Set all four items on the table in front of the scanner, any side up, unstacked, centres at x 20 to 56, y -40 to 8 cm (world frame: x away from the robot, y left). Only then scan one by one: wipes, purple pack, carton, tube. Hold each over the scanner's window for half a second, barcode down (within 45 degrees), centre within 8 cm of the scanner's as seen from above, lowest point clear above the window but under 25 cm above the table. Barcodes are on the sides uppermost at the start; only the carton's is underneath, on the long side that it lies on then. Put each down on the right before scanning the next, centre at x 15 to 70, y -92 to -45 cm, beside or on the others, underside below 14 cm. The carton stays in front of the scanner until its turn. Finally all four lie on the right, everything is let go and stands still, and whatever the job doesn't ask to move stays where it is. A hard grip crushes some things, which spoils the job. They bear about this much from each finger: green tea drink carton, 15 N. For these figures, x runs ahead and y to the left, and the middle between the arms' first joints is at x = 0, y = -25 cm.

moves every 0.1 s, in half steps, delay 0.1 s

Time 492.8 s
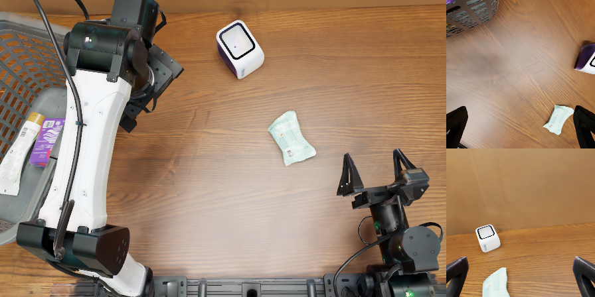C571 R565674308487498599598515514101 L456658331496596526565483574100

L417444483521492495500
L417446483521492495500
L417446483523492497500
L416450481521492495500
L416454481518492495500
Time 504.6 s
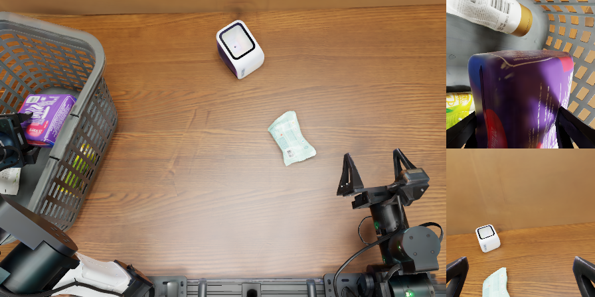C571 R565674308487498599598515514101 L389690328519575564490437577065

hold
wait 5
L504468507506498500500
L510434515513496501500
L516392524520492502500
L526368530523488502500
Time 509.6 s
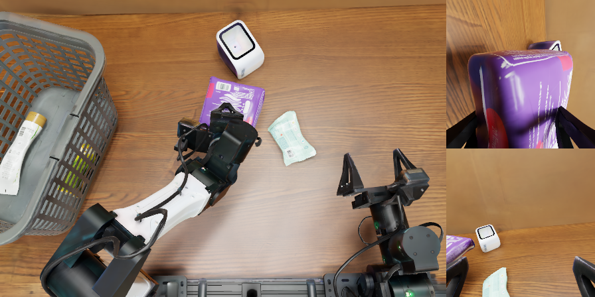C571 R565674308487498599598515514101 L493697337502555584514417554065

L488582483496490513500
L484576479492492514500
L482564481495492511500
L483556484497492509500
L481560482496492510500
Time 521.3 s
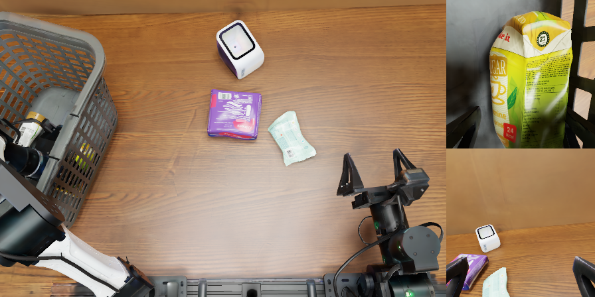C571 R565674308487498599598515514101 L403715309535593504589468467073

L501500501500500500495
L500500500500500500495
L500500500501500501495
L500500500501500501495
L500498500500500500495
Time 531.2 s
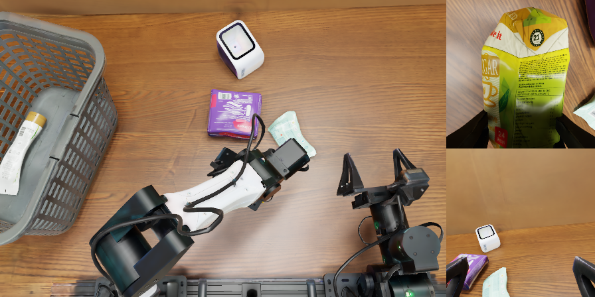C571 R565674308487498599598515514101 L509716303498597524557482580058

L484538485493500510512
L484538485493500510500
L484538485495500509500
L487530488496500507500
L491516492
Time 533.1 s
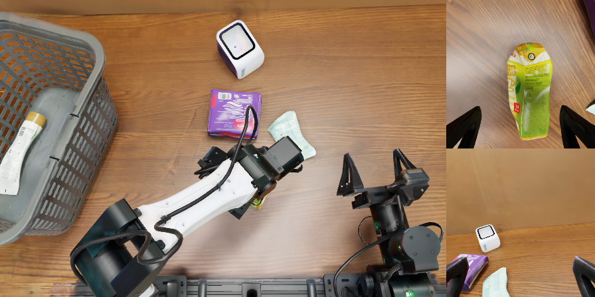C571 R565674308487498599598515514101 L498705299489598518562493578074

L415388541511532505500
L415388541511534505500
L412390538510536507500
L412390535512536508500
L409392532512536508500
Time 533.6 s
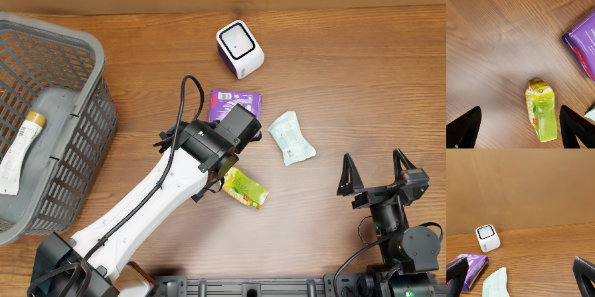C571 R565674308487498599598515514101 L480688304486597520572496569074

L407392531512536511500
L407394528510538512495
L407396525510538512495
L407400522510538512495
L407402520510536512495
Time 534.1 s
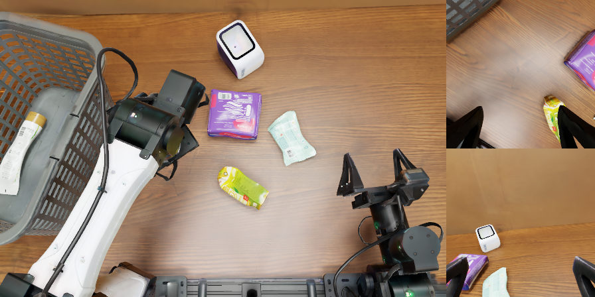C571 R565674308487498599598515514101 L461672309483595525582500557070

L410408517509536511495
L414412512509536511500
L421422511507536510500
L428430509506534508500
L430440510504534507500
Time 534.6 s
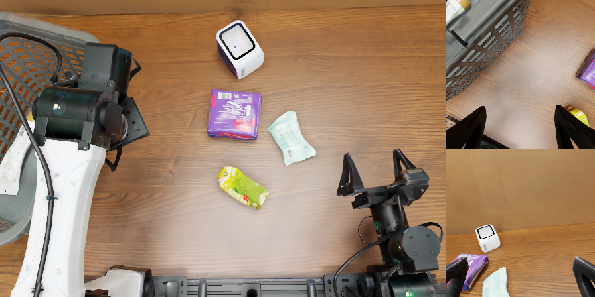C571 R565674308487498599598515514101 L441656313479593530590506544065

L427450513502534507500
L427456513500534508500
L425462512500534508500
L425466512500536506500
L425470512500536506500
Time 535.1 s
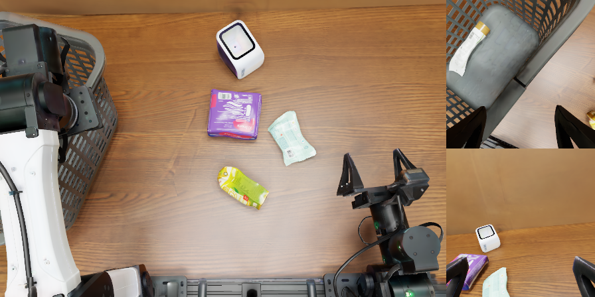C571 R565674308487498599598515514101 L425651316477592532594511533065

L427478513500536506500
L428484512500536506500
L428494515500536506500
L428502518502536507500
L434516517500536508500
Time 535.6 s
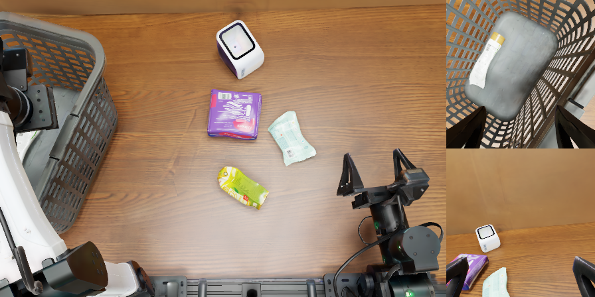C571 R565674308487498599598515514101 L406653319479593530597516518065

L438526513500536508500
L442538509497534506500
L446554504493532504500
L451562506493532504500
L453562503493532504500
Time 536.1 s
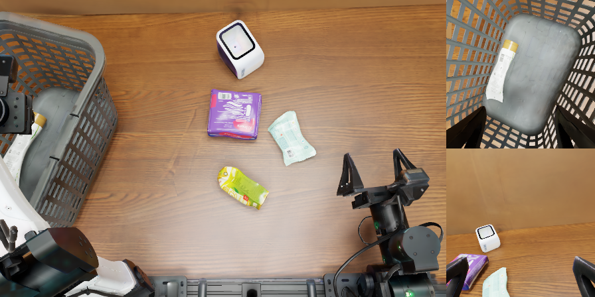C571 R565674308487498599598515514101 L394661321479593530598521503065

L455562501493530504500
L455564501495530506500
L456566500493530504500
L458568498493530504500
L458568501493528504500
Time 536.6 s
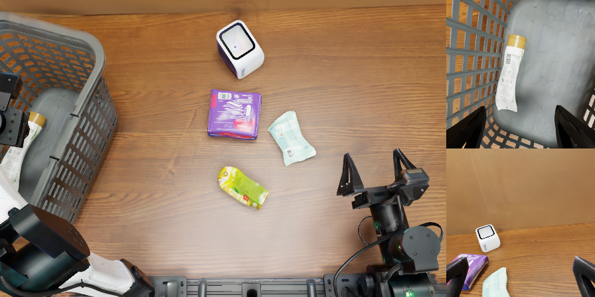C571 R565674308487498599598515514101 L382678322478594527595526486065

L459564500493528504500
L473542499497522503500
L474534498497520503500
L476530499499518504500
L474532498499516501500
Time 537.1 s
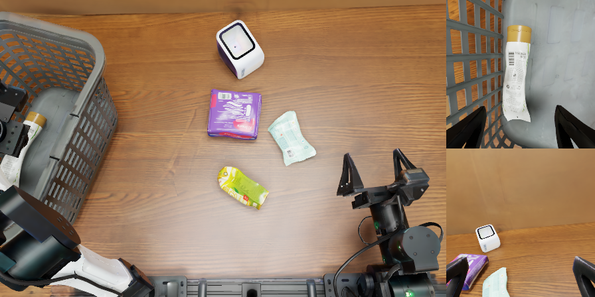C571 R565674308487498599598515514101 L377688323478594526592529474065

L480532495497514500500
L480524498499512501500
L483516498501510501500
L484514496501508501500
L483512495500508500500
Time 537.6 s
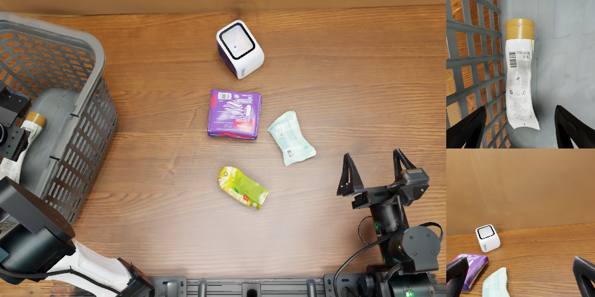C571 R565674308487498599598515514101 L374694323478594525590530468065

L484512496500508500500
L484510496500506500500
L486506498
L487504496
L490502496
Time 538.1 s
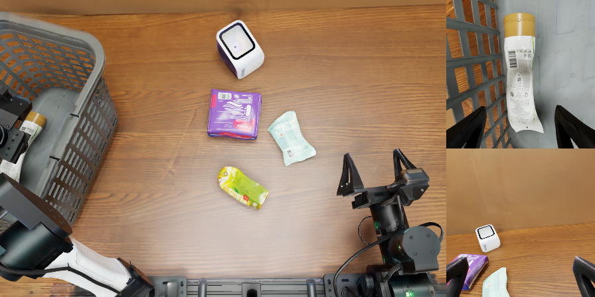C571 R565674308487498599598515514101 L372697323478595524589529465065

L491500495
L491498495
L490498496
L490498496
L493498499
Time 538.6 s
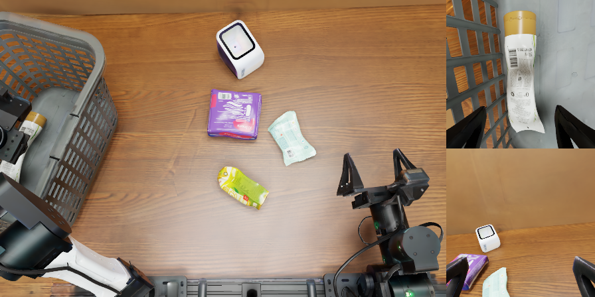C571 R565674308487498599598515514101 L371697323478595524589529465065

L499496501
L502496504
L500496503
L500496503
L499496501
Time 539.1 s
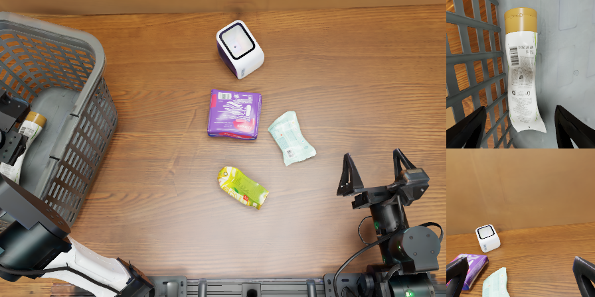C571 R565674308487498599598515514101 L371697322479595525589529464065

L500496503
hold
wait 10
L492518509502498504500
L483538515503496506500
L486562512499492504500
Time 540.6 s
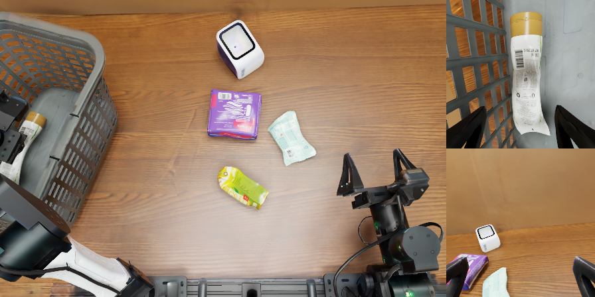C571 R565674308487498599598515514101 L368696326474592530587535466065

L497584500493490499500
L500582494490488499500
L500570494492490500500
L503560491492492500500
L504556490492492500500
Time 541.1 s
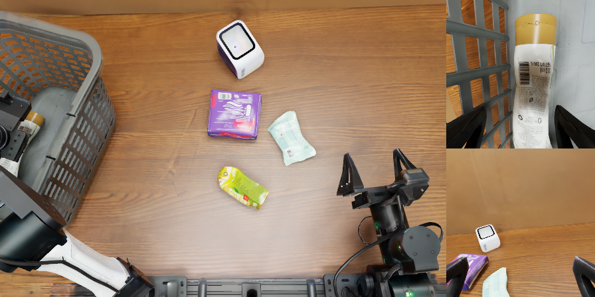C571 R565674308487498599598515514101 L366707328473591530588536469064

L504548487490492499500
L507546487490494499500
L507544487490494499500
L507544487492494500500
L507546487491496497500
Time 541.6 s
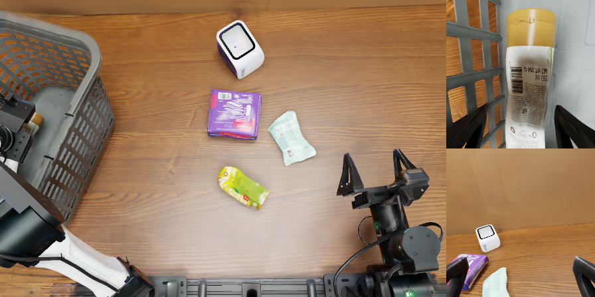C571 R565674308487498599598515514101 L366710329473591530588536470064

L507540487491496497500
L507536487491496497500
L508532486493496499500
L508528486493496499500
L508528486493496499500
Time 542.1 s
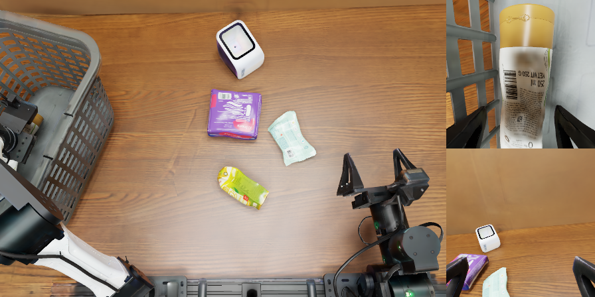C571 R565674308487498599598515514101 L366713329473592530588536470064

L508526486491496497500
L508526486491496497500
L507522487493496499500
L507514493
L504506498
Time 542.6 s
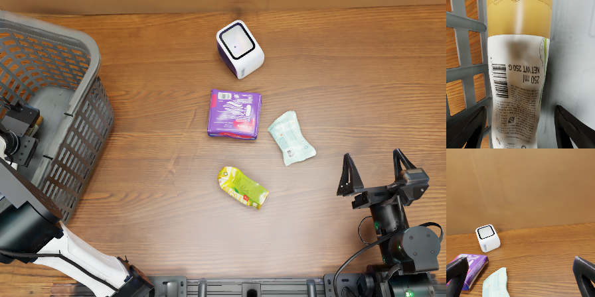C571 R565674308487498599598515514101 L366716327472593526589535471064

L504500501
hold
hold
L500500503500500500494
L499502504500500500494
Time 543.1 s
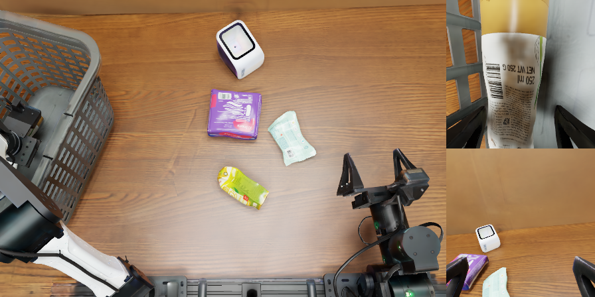C571 R565674308487498599598515514101 L367716327472593525589535471063

L497504506500500500488
L496504507500500500488
L495502509500500500488
L493498510501500501488
L492496509501500501488
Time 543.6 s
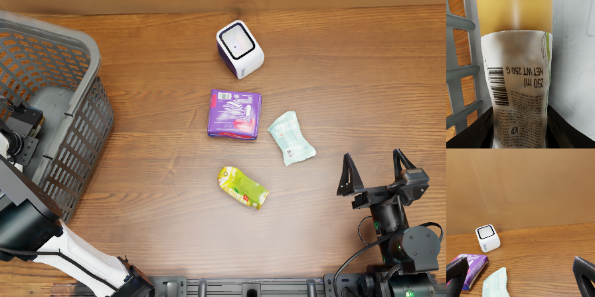C571 R565674308487498599598515514101 L367718327473593524589534471043

L492494509501500501488
L492494509501500501488
L492494509503500503488
L493494507501500501494
L495494506503500500494
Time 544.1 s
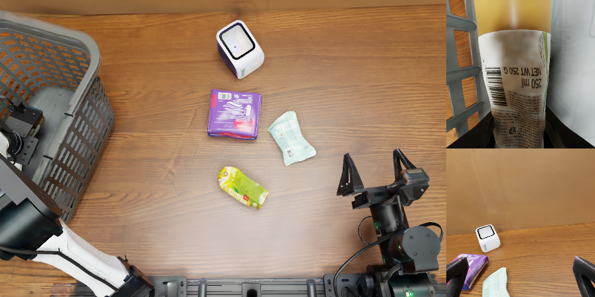C571 R565674308487498599598515514101 L366718327472593524589534471038

L497494506503500500494
L499494504503502500504
L500496503
L500496503
L500496503
L500496503
L500496503
L500496503
L500496503
L499496501
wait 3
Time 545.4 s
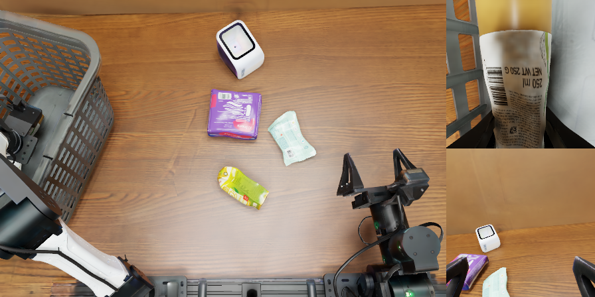C571 R565674308487498599598515514101 L366718328472593525589535470038

hold
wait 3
L500492503503500500500
L502486504507502498500
L503476506510502498500
L507468507511504497500
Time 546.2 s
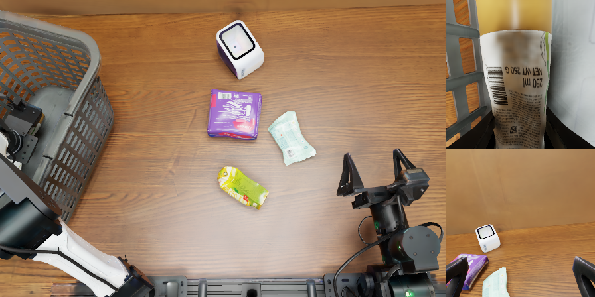C571 R565674308487498599598515514101 L367717329473593527589534470038

L509460503510504498500
L505454494506502500500
L501462490
L495470490
L493478490
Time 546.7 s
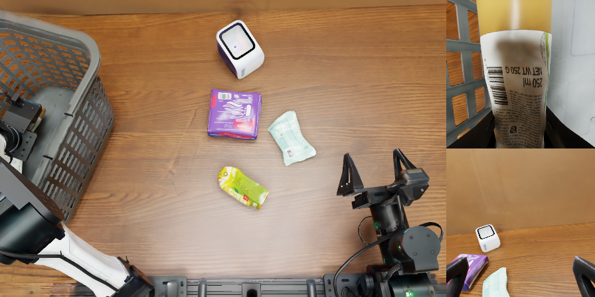C571 R565674308487498599598515514101 L369713331477592532589533469038

L493480490
L491480489
L491480489
L490482490500496506500
L490488493
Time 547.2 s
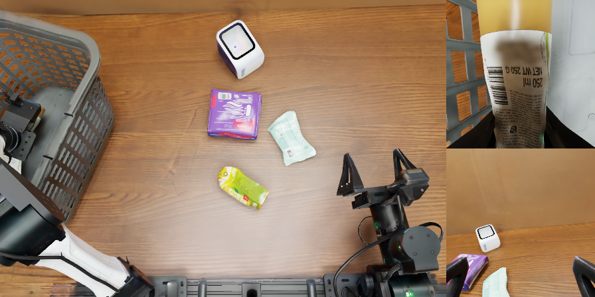C571 R565674308487498599598515514101 L369712330477592532589533469038

L494496495
L497502494
L498504496
L500504497
hold
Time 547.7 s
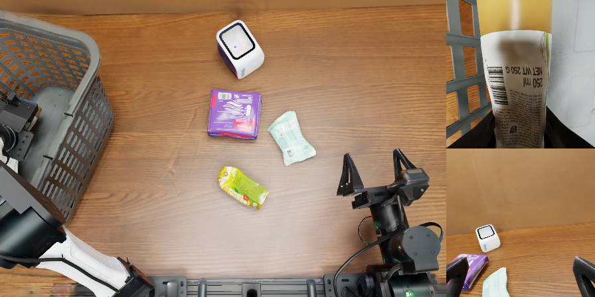C571 R565674308487498599598515514101 L368710330475591532589535470037

hold
hold
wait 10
L511470494494498500500
L519438488490496502500
L528392491493494507500
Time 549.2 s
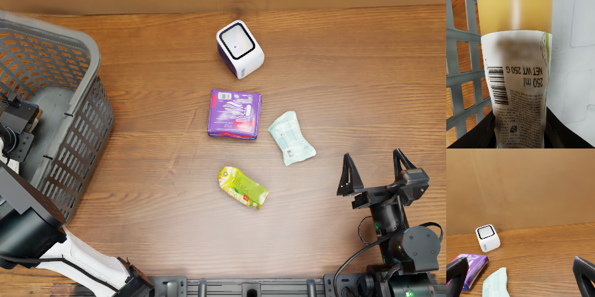C571 R565674308487498599598515514101 L370711327477593528590532470037

L524352506503492514500
L534340510509492517500
L540344507512490514500
L545356502512490511500
L548358501512488511500
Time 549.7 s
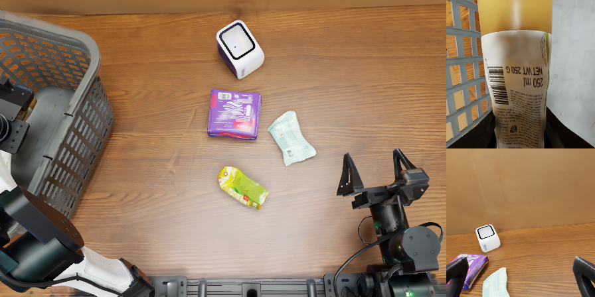C571 R565674308487498599598515514101 L379685324472593525590534473037

L551360499512488511500
L554358498514488511500
L558362497516486509500
L563366494517484511500
L569384491519482509500
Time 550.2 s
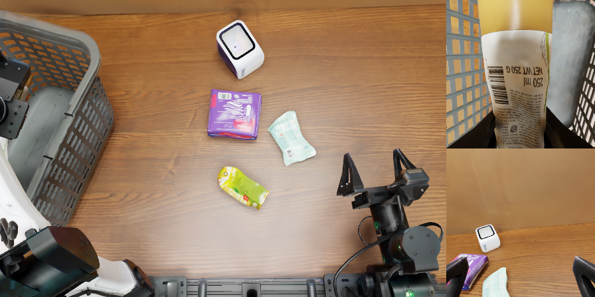C571 R565674308487498599598515514101 L392658321468590528590539479037

L572398488520480508500
L569424485518480504500
L568442487518478504500
L569464485518476501500
L572474485520474499500
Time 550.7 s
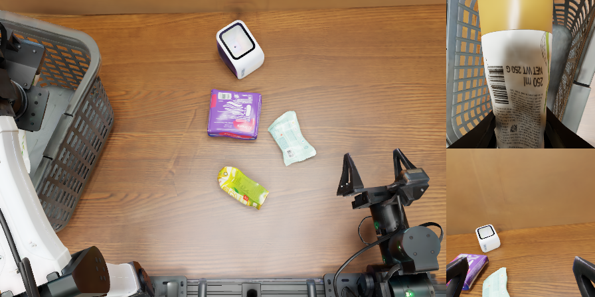C571 R565674308487498599598515514101 L410641318463586536590543492037

L574494480517472497500
L573512478514470494500
L570530481510468493500
L566538483508466491500
L563542483510466490500
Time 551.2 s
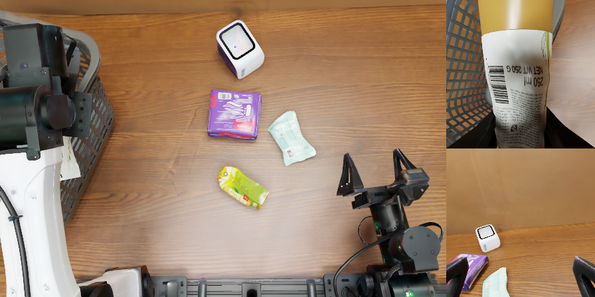C571 R565674308487498599598515514101 L426642315462584540592539505037

L559546484510464490500
L558550486508462488500
L555552489508462488500
L548560490505460489500
L542566490504458487500
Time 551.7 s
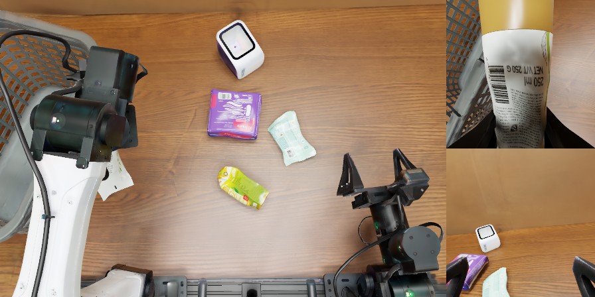C571 R565674308487498599598515514101 L442654311463586535592530523037

L535572495504458487500
L531576499504458484500
L524582501501458484500
L523588502498458484500
L521594504494460483500
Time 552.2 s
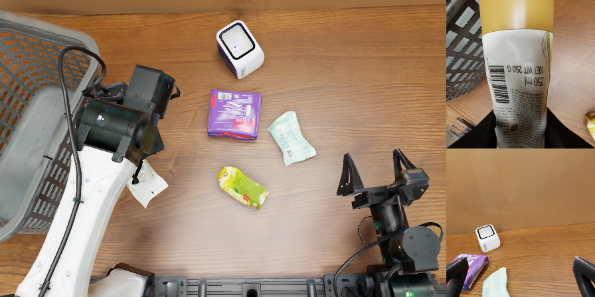C571 R565674308487498599598515514101 L447667310464589528587521545037

L520598502491462483500
L518600501490462482500
L514600500490462482500
L511602500490462482500
L507602498487462482500
